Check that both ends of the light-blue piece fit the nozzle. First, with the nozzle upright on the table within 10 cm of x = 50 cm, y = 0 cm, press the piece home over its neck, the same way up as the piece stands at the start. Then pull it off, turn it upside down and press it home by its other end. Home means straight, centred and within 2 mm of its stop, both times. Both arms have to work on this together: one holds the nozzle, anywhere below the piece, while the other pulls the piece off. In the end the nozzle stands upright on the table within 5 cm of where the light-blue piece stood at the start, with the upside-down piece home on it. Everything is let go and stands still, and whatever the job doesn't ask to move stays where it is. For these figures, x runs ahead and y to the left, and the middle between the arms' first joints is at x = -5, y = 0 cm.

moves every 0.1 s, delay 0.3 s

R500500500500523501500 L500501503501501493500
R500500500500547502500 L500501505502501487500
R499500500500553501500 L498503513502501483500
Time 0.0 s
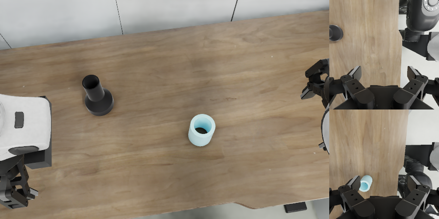C567 R564633301500600503519503402085e582565180 L443638281502600498514498401085e459563164

R498500499500552501500 L499504518502502485500
R499500499500552501500 L500506522502502485500
R500499499500552501500 L498506520502501485500
R499500500500552502500 L497506518502500486500
R498500499500552502500 L498506518503500487500
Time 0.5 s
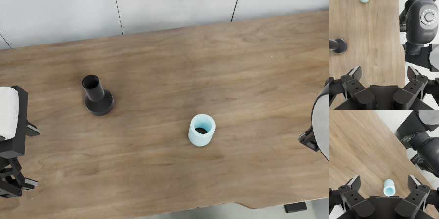C567 R565633301500600503429502430085e572566179 L442640287528596501512497401085e454561171

R496502500495535504500 L500507519503500487500
R493504501492517508500 L498509518503500486500
R491510507490513511500 L498510518503499487500
R490515508491513511500 L498509517503499487500
R486519507491512510500 L499509517503499488500
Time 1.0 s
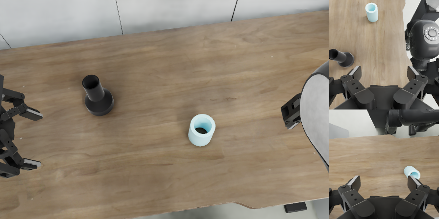C567 R563634301497600500400497495085e562567180 L442644295549587504512498401085e449558183

R487518507491512510500 L498510517503499488500
R489519507491513510500 L498511517503498488500
R491520508491513511500 L498511516504498488500
R491520506492513510500 L497511515504498489500
R491521506491513510500 L498512515503497490500
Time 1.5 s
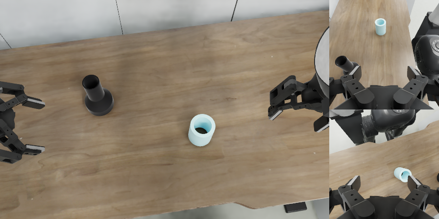C567 R557644304472595486406476524085e565560196 L441650305569572511515500401085e445556199

R490521506491513510500 L499512516503497490500
R491521506491513511500 L499513515504497490500
R492521506492513510500 L498514514504496490500
R492520505492513510500 L497513514504495491500
R491521506492513510500 L498513513504495491500
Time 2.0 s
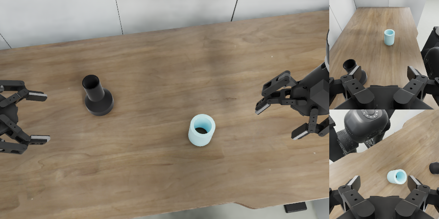C567 R552655307450584480421465551085e569557209 L440656312580557519521502402085e444558213

R492522506491513511500 L498514513503496491500
R493522506491513510500 L498515512503495492500
R493521506491513510500 L497515513504494492500
R492521505492513510500 L499514512504494492500
R493522505492513511500 L499516511503494493500
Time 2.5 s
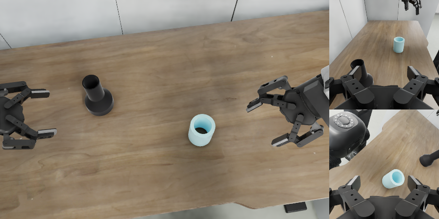C567 R548666310430569483444462574085e575556222 L439664319586542529531503405085e442562227

R493522505492513510500 L499517512503493494500
R493521505491513510500 L500515511504493493500
R493521505492513510500 L500516509504493493500
R494522505492513510500 L499518509503492494500
R495523505492513510500 L500517510503492494500
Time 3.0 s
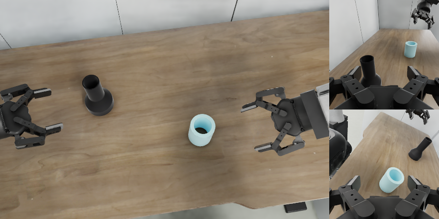C567 R544677312415552492472468590085e581558236 L438672325586529542543503410085e440567238

R494522505491513510500 L501517509503492494500
R496513503495507506500 L500510505502495497500
R497510502497506506500 L500509504502495498500
R497509504495508506500 L501507505502494497500
R497515502495509507500 L502513504502494497500
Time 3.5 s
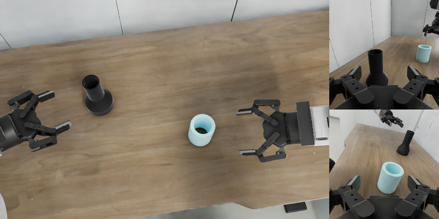C567 R542688314407537505497478598085e587563249 L438682328582518554555502417085e438572246

R498510501498504504500 L502508502501497498500
R498504502498504503500 L500503503501497498500
R498504502496505504500 L499503502501496498500
R498508500496506505500 L501507501501496498500
R499509501496506505500 L502507502501496499500
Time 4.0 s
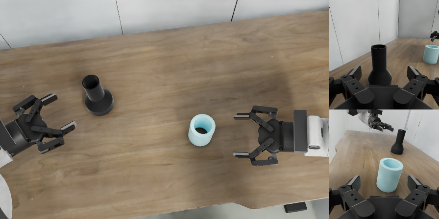C567 R541692315405529513509485598085e590566257 L438685330578514561562502421085e437575249

R499505502497505504500 L501504503501496499500
R498503502495508506500 L501504502501493498500
R499504502492512509500 L500504501502491497500
R500504500496508506500 L501503500502494498500
R500502499
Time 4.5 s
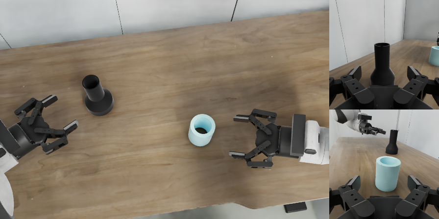C567 R540695316405522522522495598085e593569260 L438687331572511568568500427085e437576250

R499498502 L499499502
hold
hold
hold
hold
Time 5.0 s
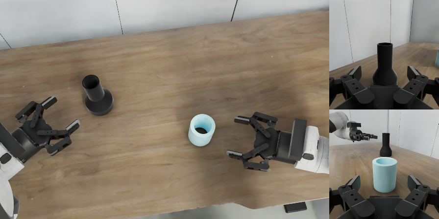C567 R540696316406517528529500596085e594571263 L438688331569509572572500431085e437576250

hold
R492507502 L505505505
R484514505 L510509511
R474518509 L515513517
R470517511 L517512520
R478510508 L511508514
R480506507 L512506516
R481503508 L514506518
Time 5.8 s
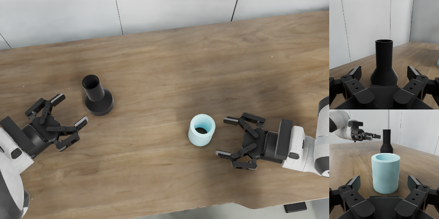C567 R530702318406517528528500596085e593575269 L444692336569508572572500430085e438579254

R484503506 L513505515
R490502503 L511504513499500500481
R496500503 L508501511499499500481
R496500502 L508501510500499500485
R497500501 L507502507500500500495
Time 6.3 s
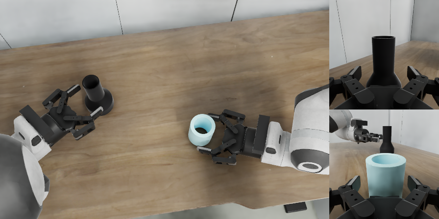C567 R522704321406518528528500596085e590578273 L451695343569508572572500430081e441582257

L502501504
R500500502500500500460 L501500504500500501460
R499500502500500500460 L503500503500500501460
R499500501500500500460 L502500501500499500460
R499501500500500500460 L501500501500499500460
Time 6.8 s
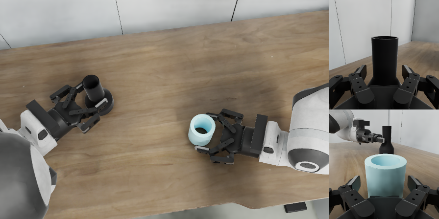C567 R521704322406518528528500596084e590578273 L454695347569508572572500430065e442582258

R499500500500500500460 L500500499500500500460
R499500500500500500460 L500500499500500500460
R499500500500500500460 L500500499500500500460
R500500500500501500460 L500500499500500501460
R500497500 L500497499
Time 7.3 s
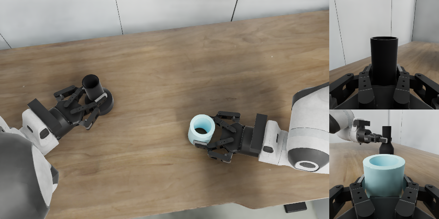C567 R521704322406518528528500596061e590578273 L454695348569508572572500431041e443582258

R500493500 L500493500
R500487500 L500487500
R500483500 L500484500
R500489499 L500490499
R500496499 L500497499
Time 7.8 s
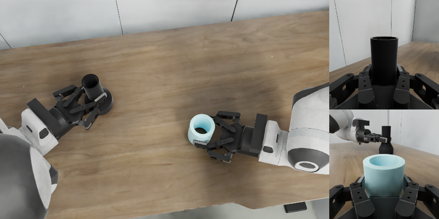C567 R520702322406518528529500596061e589577272 L454692348569508572572500431041e443581257

hold
hold
hold
hold
hold
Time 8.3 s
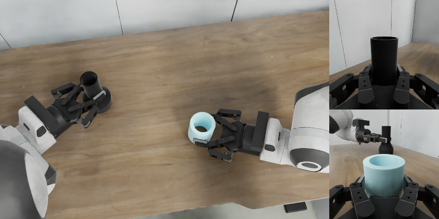C567 R520700322406518528529500596061e588573268 L454690347569509572572500431041e443579255

hold
R499491501 L510499500500502499490
R498483502 L519498500500504499490
R496472504500502500490 L530499500499506500490
R494468504499503500490 L533499500499507501490
R493469503499503500490 L533498500500507501490
R492470505500503499490 L532500500500506500490
R492471507500503499490 L532502499500507500490
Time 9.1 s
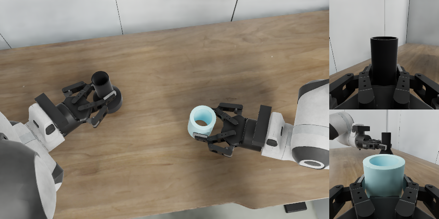C567 R519689324406517531531500595061e585568260 L465689347575509566566500425041e446579255

R491471506 L533503499500507500490
R487474509499502500490 L532504500500507500490
R484476512499503500490 L533506500500507501490
R481478513500503499490 L532506500500507501490
R478484517500503499490 L526508501500505500490
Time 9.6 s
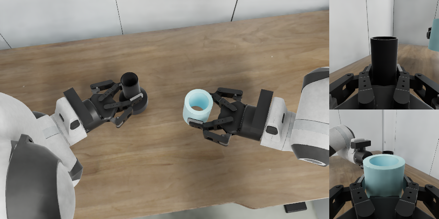C567 R515673328408517534535500594061e578561246 L483690345583508555556500417041e450579256

R475492520500503500490 L520510500499504500490
R475498520499503500490 L516510501500504500490
R480501518 L511506501500503500490
R484502514500502500490 L504504501
R487504511 L500504500500501500490
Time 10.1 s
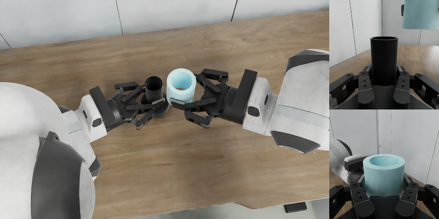C567 R504666335409517539539500592061e574559242 L496693344588509547548500412041e454582259

R489504509 L501503500
R491501507500501499490 L502503501
R492501506 L501503500
R495502503 L501503500
R496502504 L501503500
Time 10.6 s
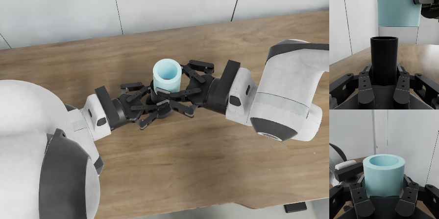C567 R497667342410517541542500591061e574562249 L498695344589508545545500411041e454584261

R496502505 L501503500
R494502506500501500490 L501503500
R494503505 L501503500
R496502503 L500503500
R498501501 L500503500
